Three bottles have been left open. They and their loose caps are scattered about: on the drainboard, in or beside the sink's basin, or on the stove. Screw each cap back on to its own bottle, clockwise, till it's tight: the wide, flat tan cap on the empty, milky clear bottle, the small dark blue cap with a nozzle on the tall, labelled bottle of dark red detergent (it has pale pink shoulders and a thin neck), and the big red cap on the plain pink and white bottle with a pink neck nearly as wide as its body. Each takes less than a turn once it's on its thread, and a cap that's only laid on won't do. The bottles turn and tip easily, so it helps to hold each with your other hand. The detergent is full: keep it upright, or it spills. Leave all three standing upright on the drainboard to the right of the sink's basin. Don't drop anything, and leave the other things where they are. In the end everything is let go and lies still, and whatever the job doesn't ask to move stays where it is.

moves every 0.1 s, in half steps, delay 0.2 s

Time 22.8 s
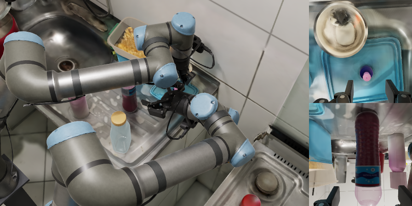C558 R492772437419529551447501415084 L521796463500600500575500433049

L497562499
L500552500
L500534500
L500522500
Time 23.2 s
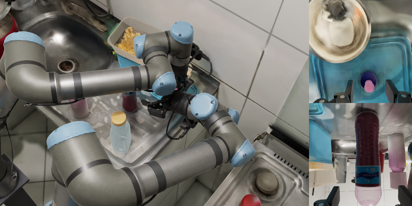C558 R492772437419529551447501415084 L520807463501600500574500433049

L500508500501500502460
L500504500501500502460
L500502500500500500460
L502500499500500500468
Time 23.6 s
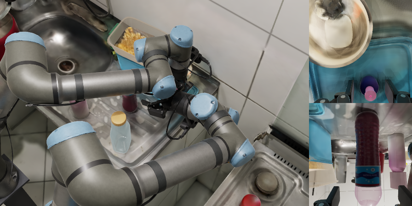C558 R492772437419529551447501415084 L520809463500600500574500433029

L502500499500500500474
L499500498500500500474
L500500500500500500474
hold
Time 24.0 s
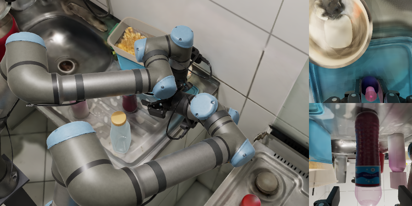C558 R492772437419529551447501415084 L520809463500600500574500433026

hold
hold
hold
hold
